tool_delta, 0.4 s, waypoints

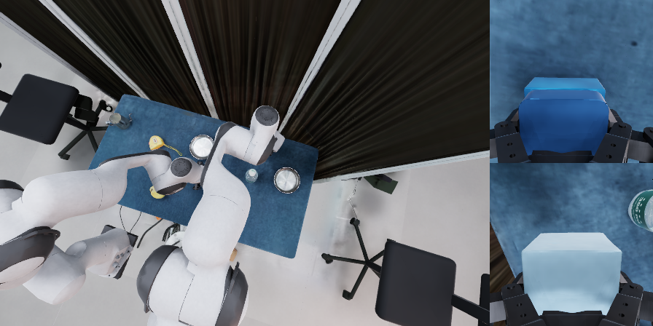R 59 840 238, -2 100 1, -56 0 -83, 62. L -222 974 102, 0 100 0, -12 0 -99, 59. Camera 1002, 0 98 18, 100 0 0

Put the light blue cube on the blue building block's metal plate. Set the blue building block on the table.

R498499498500502502460 L498501497501500500460
